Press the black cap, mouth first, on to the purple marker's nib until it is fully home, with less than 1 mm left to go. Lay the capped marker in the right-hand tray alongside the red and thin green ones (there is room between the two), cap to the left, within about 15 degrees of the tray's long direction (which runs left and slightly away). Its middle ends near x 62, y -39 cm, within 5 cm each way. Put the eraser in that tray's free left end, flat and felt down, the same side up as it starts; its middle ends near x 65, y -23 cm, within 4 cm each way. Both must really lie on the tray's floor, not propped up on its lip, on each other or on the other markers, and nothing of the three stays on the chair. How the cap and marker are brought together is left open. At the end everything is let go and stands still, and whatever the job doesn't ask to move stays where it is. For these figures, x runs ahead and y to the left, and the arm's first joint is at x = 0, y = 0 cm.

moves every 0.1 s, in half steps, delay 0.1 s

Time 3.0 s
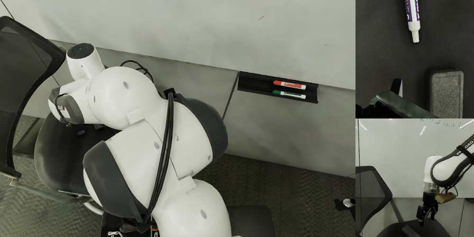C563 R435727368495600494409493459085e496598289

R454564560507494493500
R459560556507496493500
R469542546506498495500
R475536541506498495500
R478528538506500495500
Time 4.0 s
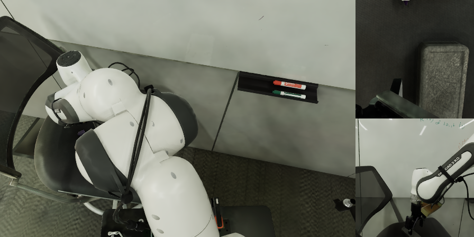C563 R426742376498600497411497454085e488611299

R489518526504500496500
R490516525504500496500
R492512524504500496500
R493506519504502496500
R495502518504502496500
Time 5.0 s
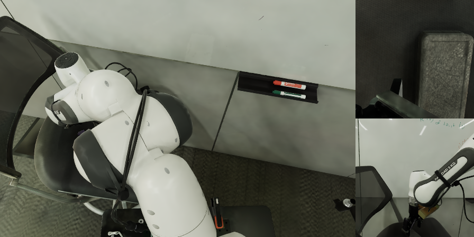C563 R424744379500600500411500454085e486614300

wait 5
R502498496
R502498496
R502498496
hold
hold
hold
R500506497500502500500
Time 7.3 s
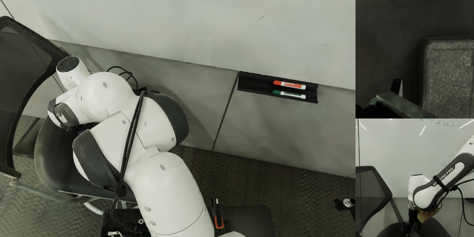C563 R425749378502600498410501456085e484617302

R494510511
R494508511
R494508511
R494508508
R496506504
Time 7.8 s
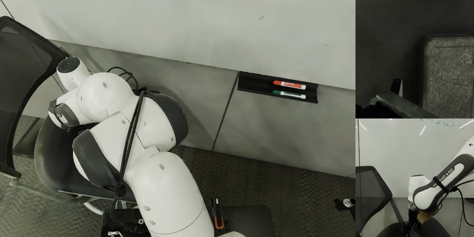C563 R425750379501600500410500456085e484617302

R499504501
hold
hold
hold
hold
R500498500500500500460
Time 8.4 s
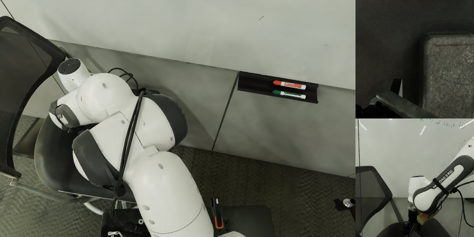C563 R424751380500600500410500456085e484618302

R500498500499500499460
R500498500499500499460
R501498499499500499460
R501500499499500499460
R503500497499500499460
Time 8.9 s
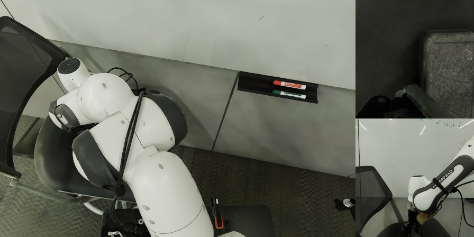C563 R424751380500600501410500456048e484618302

R502500496499500499460
R502500496499500499460
R502500496499500499460
hold
hold
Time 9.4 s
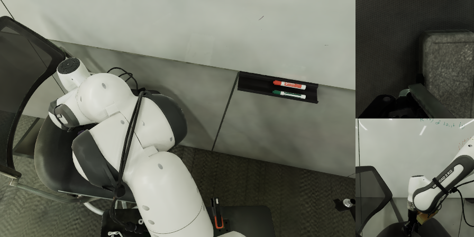C563 R424751380500600500410500456047e484618302

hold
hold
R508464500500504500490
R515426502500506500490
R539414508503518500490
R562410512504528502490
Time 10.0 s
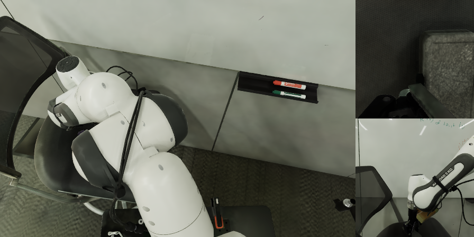C563 R426746381502600500409502459047e485616301

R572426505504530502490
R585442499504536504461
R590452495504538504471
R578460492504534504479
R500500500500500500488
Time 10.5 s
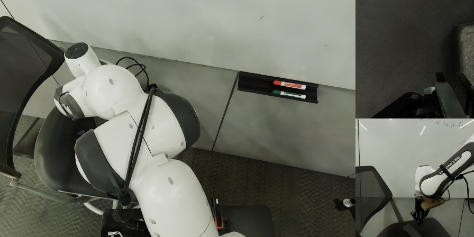C563 R440736386504600503402505480002e489609298

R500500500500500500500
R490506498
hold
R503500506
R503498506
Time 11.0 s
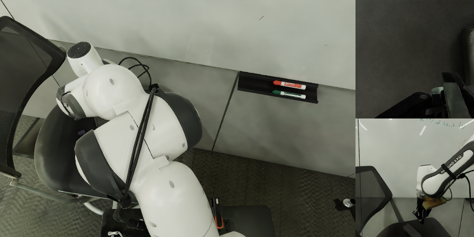C563 R440736385505600503402505480000e489608297

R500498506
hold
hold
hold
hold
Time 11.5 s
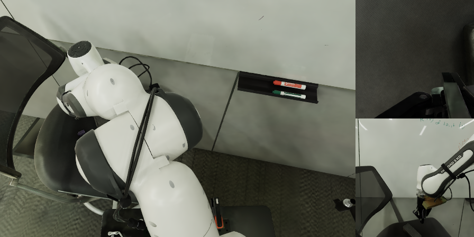C563 R440736386505600503402505480000e489608297

hold
hold
Re500500500
R500500500e500500500
Re500500500
Re500500500
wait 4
R493498498500498500521
R486498496500496500521
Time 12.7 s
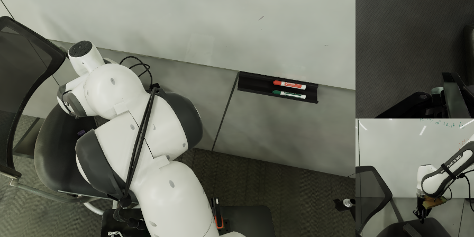C563 R440736386504600503402505480002e489608297

R480498496499492501539
R475500493499490501530
R472504493497490503540
R471506491496490501533
R464514490496486501540
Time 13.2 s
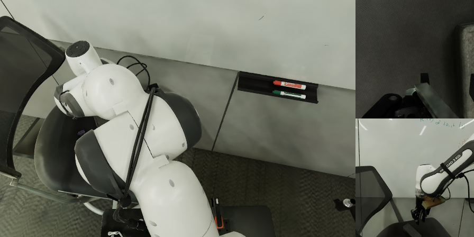C563 R436736385502600503403503474048e489609297

R461520489496484501535
R468520491496488501526
R472522493496490501518
R476522494499492501509
R478522496499494501500
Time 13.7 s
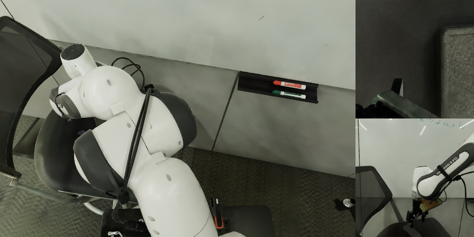C563 R431740383501600501406501466084e487611299

R478520496
R479518497499496501500
R480516499500494500500
R480516499
R480516499501496501500
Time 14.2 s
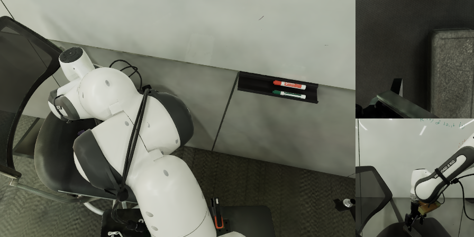C563 R428743382501600499407500464085e486614300

R483512499
R487508501
R490504504
R491502505
R493502504
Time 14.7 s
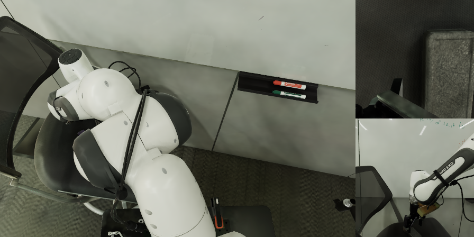C563 R427744382500600499407500463085e485615301

R496502501
hold
hold
hold
hold
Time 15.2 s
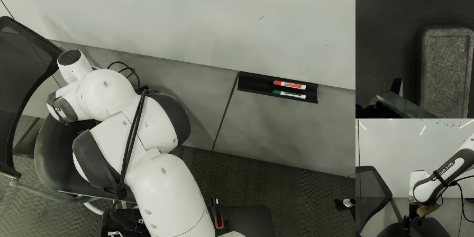C563 R426744382500600500407500463085e485615301

R503510500
R503520500
R503520500
R503522500
R503520500
R504520502
R503516503
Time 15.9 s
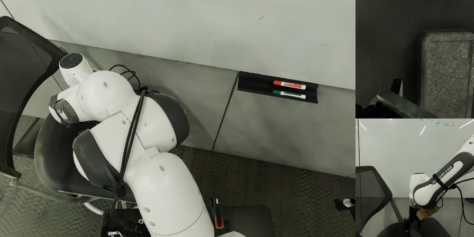C563 R426748382499600500407499463085e484617302

R503516503
R504514504
R504512504
R504508504
R503504506
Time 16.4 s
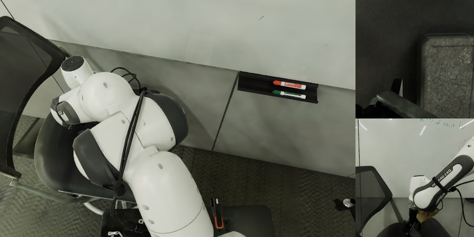C563 R426751381499600500407499463085e484618302

R503502506
R504500504
R504500504
R505502503
hold
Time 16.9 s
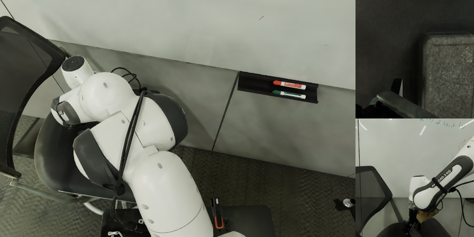C563 R426751382499600500407499463085e484618303

hold
hold
hold
hold
R500500500500502500460
R500500500500502500460
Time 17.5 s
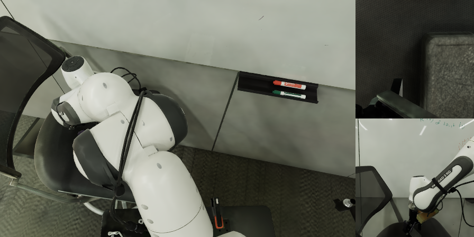C563 R426751382500600500407500462083e484619303

R500500500500502500460
R500500500500502500460
R500500500500502500460
R500500500500500500460
R500500500499500499460
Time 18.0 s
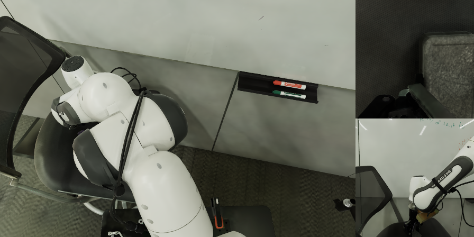C563 R426751382500600500407500463047e484619303

R500500500499500499460
R500500500499500499460
hold
hold
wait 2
R510462499500504500490
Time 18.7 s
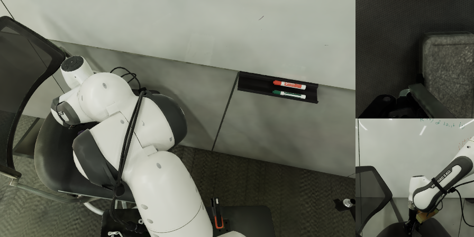C563 R426751383500600500407500463047e484618302

R517422501500508500490
R544410504503518500490
R566408502503528500490
R580422496503532500490
R591438488501536501490
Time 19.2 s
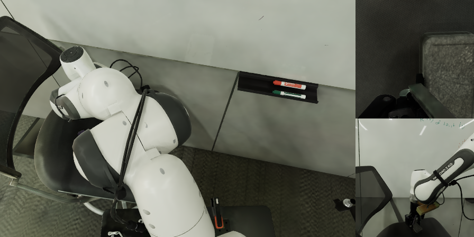C563 R432740388502600503404503474047e486614300

R596448484503540503490
R586454479503536506490
R586454482504538507490
R584452483507540507490
R577454484507536507490
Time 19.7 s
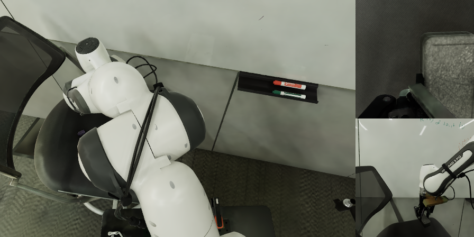C563 R448734390505600505400505498047e491606296

R580454485508538509490
R582454486507540510490
R577458484507536510490
R580456485507538510490
R582454486509538510490
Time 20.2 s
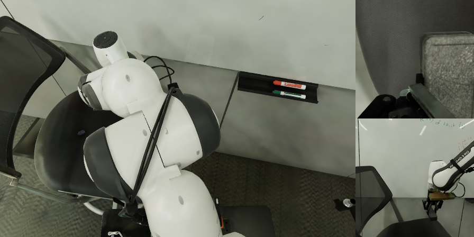C563 R463727393506599509402504521047e496601293

R573458486508536512490
R576458486508538512490
R580458487508540512490
R573460486508536512490
R576458486509536510490
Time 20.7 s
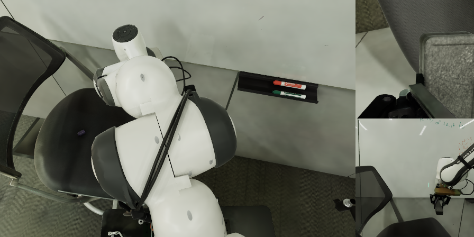C563 R480720396506599513411500546047e501596289

R577458487511538512490
R570462485509536513490
R574462487509536513490
R577460487509538513490
R572464487509536513490
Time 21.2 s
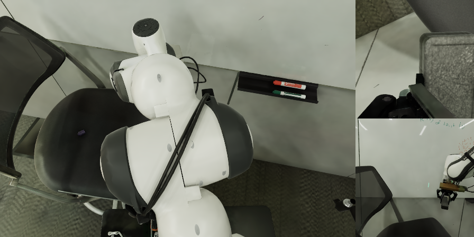C563 R494715399507598516423495563047e505593286

R573464486511536515490
R576466486511538515490
R572468484511536515490
R576470486511536515490
R579472486511536515490
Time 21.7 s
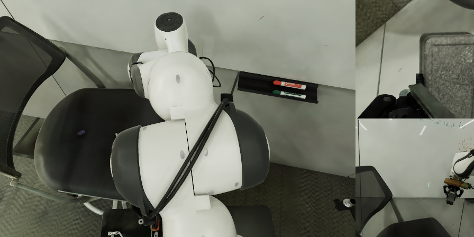C563 R510709401508598519440489579047e510591284

R576474486511536515490
R579476483511536515490
R582478483511536515490
R582480483511534515490
R583484482512534516490
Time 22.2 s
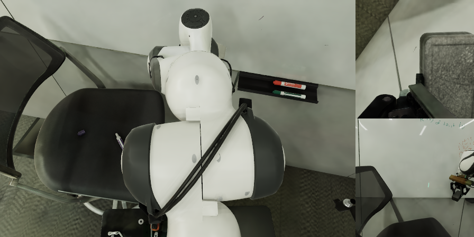C563 R527705403508597522460483590047e514590282

R585486481513534515490
R586490479513534515490
R561492478509526513490
R561494478509526513490
R565496480511526515490
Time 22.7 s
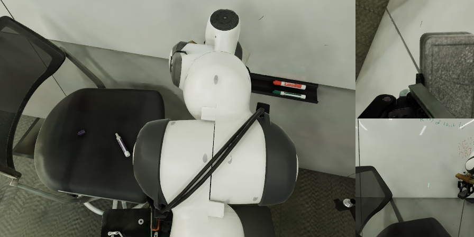C563 R543703403508596525479477595047e517590282

R577498482512530513490
R563500481511524512490
R569502481509524510490
R570506483511526512490
R579508486511528512490
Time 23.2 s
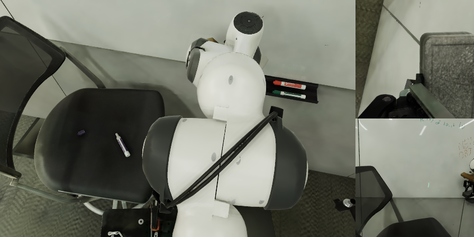C563 R557702402508596528495472596047e520590282

R569510487509522510490
R563510489508520509490
R554508494508516506490
R550506498508514506490
R545506500508512506490
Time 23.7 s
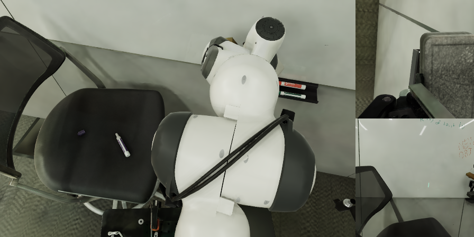C563 R568703400507595530510469595047e523590283

R540506499507510505490
R534506499507508505490
R531506499505506503490
R528506499505506503490
R528504499507504502490
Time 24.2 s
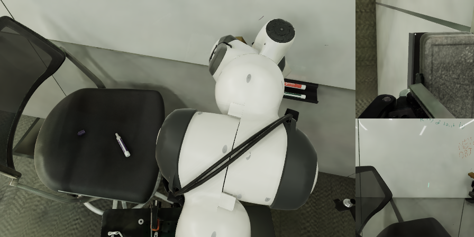C563 R574703400507595531516468593047e524591284

R527504497505504503490
R524504497505504503490
R519504497
R513504496
R509504498
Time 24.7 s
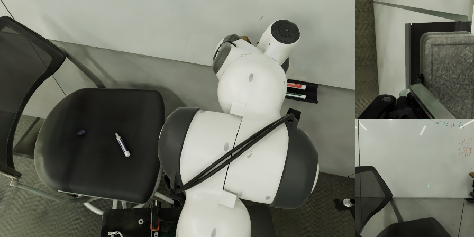C563 R576703400508595531519468593047e525592285

R507504496
R507504496
R504504496
R499504496
R495502497
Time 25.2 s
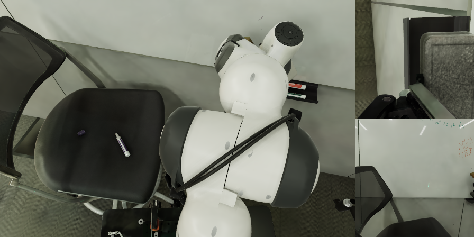C563 R578704400507594533519466592047e525592285

R493502495
R495500497
R496500496
R499498496
R499496496
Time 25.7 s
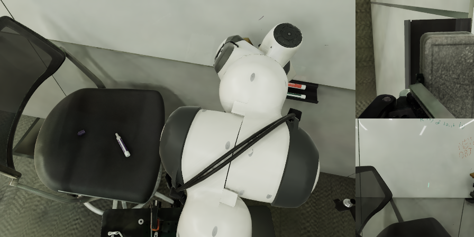C563 R577704400507594533519466592047e525592285

R499496499
R499496499
R497496497
R496500501
R494504505
R492514509
R494522514
R496534514
R501542516
R503542516
